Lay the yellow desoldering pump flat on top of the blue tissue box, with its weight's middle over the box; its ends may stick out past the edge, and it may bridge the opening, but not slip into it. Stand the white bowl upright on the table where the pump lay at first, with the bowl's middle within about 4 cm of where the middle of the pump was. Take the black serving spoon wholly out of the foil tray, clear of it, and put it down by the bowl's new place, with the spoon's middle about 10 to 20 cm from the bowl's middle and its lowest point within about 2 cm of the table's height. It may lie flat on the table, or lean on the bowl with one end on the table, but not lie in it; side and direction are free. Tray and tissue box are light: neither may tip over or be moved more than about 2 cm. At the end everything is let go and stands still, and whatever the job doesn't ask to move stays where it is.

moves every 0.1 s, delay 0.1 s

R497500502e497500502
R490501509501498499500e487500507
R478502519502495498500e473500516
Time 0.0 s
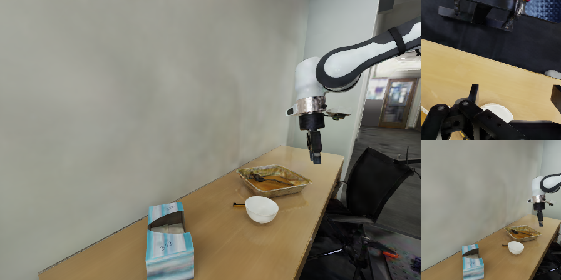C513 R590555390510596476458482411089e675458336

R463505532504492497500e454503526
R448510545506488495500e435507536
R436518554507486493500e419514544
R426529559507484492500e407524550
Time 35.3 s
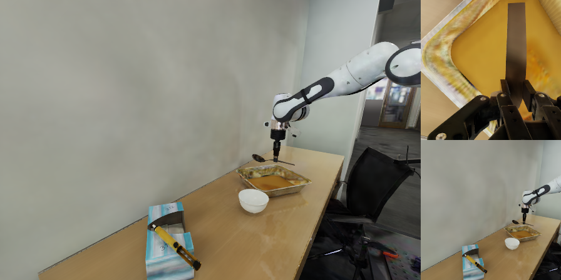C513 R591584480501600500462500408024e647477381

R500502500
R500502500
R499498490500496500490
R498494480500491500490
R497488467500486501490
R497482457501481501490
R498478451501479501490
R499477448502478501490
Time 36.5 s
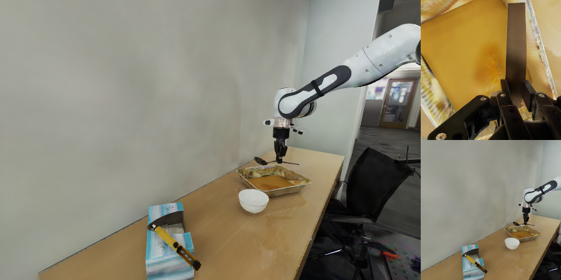C513 R587578458502600498492498400024e651468368

R500488449503478502490
R499490449503478502490
R498493449503478503490
R498495450503478503490
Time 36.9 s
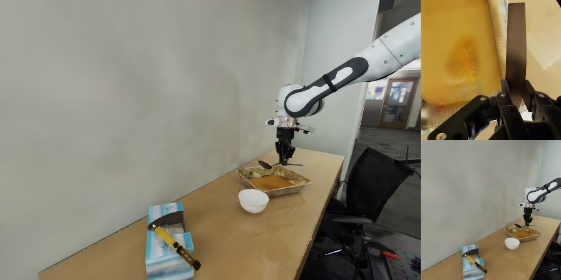C513 R586575443502600498513497401024e655463359

R498499450503478503490
R497502450502478503490
R496508452502478504490
R496513454502478504490
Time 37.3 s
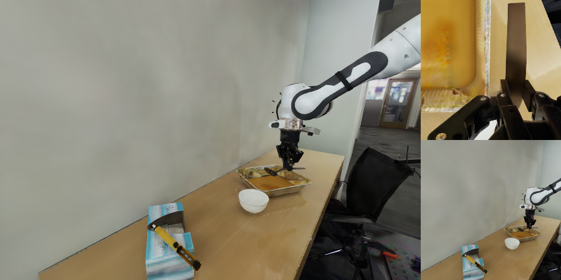C513 R585576429503600498533497406024e658461351

R496521458502480504490
R496527462501482504490
R496534470501487504490
R496538477501492504490
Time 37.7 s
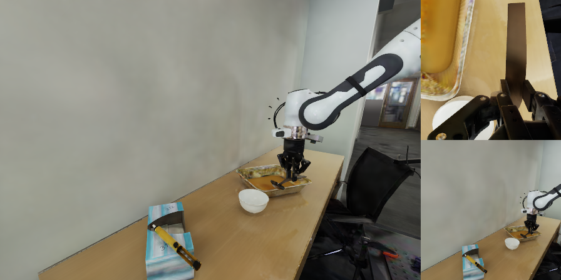C513 R585583417504600499550497413024e659460347

R496542486501496504490
R495546493501498504490
R494549498501498504490
R494550501501499503490
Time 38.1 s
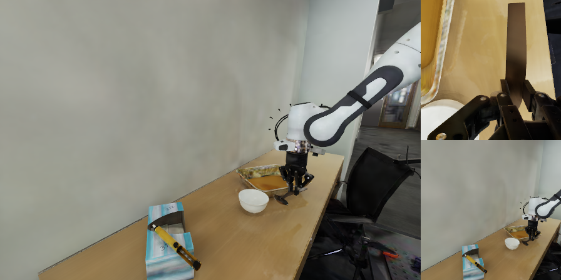C513 R585595412502600499553498415024e657461350

R494548503501499503490
R494546504
R495538506
R496530507
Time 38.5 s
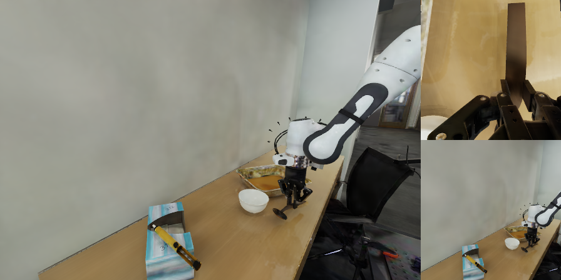C513 R585609410501600498554498416024e651464357

R496521507
R495514507503500502490
R494509507503500502490
R494507506
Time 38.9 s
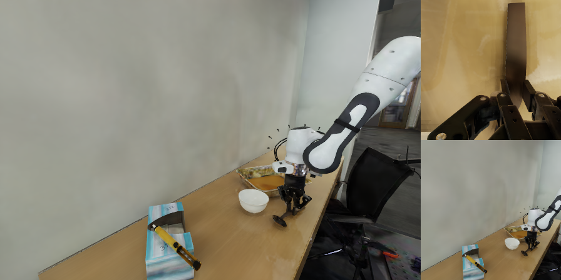C513 R585615411501600499554498416024e648466362

R495508505
R495508504
R495509504501500502531
R495509504501500502531
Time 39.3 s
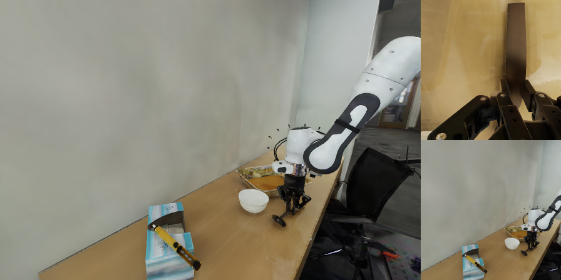C513 R585615411501600499555499416024e648466362

R495508504501500502531
R495505505501500502522
R494484506502500502512
R495464506
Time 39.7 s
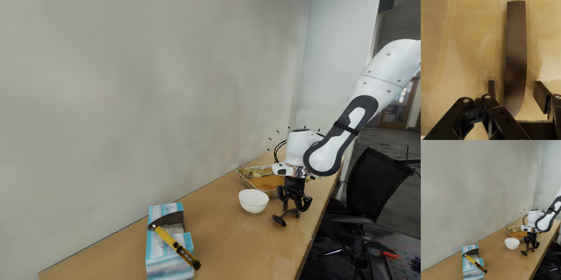C513 R585617411501600499554498416054e647467362

R496440505502500501534
R499422502501500500534
R500410498500500501530
R501430495499499501520
